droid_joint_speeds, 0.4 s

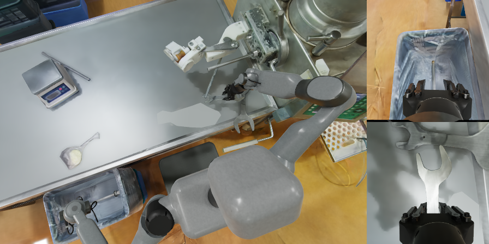R joints 77 46 -146 102 -113 12 29, 459 -305 102, 18 20 -96, -96 25 -12, 29. L joints 121 -46 -86 -104 -126 19 -72, 113 714 37, 0 45 -90, 100 1 0, 49. Camera 115 85 1212, 24 -8 -97, -33 -94 0

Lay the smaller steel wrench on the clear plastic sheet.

[0.10, 0.78, 0.22, 0.69, -0.46, -0.48, 0.14, 1.00, 0.00, 0.00, 0.00, 0.00, 0.00, 0.00, 0.00, 0.45]
